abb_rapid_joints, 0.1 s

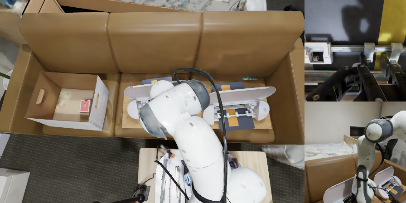R joints 30 58 -2 -131 5 199 18, 427 187 114, 19 2 -98, -13 99 -1, 29. Camera 155 203 1242, 26 4 -96, 0 -100 -4
MoveAbsJ [30.3,58.1,-1.9,-131.4,4.8,199.5,18.4], vmax, fine, tool0;
g_MoveTo 28.8;

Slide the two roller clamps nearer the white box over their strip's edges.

MoveAbsJ [31.7,57.6,-1.7,-130.9,5.7,197.8,19.2], vmax, fine, tool0;
g_MoveTo 29.0;
